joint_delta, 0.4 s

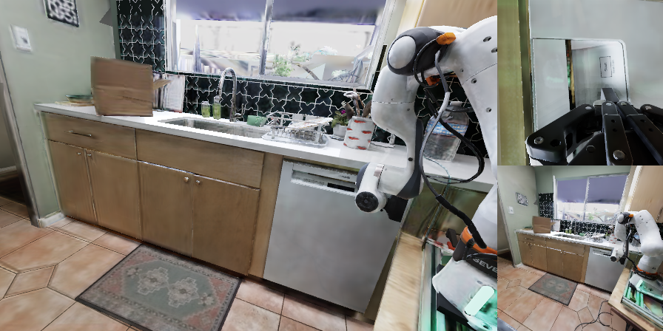R joints -21 36 -15 -143 -123 112 93, 258 -446 -151, -3 -97 -25, -2 25 -97, 0. Camera 179 633 247, 60 -73 -34, -75 -66 10

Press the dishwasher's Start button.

R501453482422470486545499
